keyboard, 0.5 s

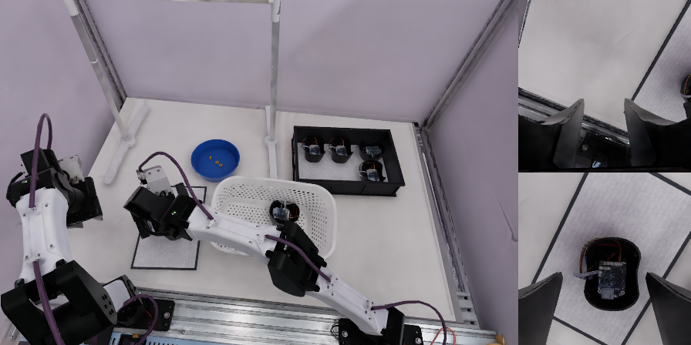R -232 790 388, -35 71 61, 89 4 46, 84. L -408 734 354, -15 91 37, 93 0 38, 42. Camera 874, 2 83 56, 100 -3 0

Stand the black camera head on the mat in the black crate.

L> x1
